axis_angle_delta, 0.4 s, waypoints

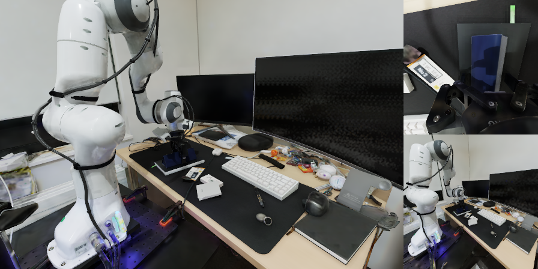R 444 90 32, 1 0 -100, 37 93 1, 88. Camera -225 -551 489, 76 56 -33, 58 -81 -4

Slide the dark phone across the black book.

position: 0.3 0.2 -0.3; rotation: 0.02 0.99 -0.15 0.5
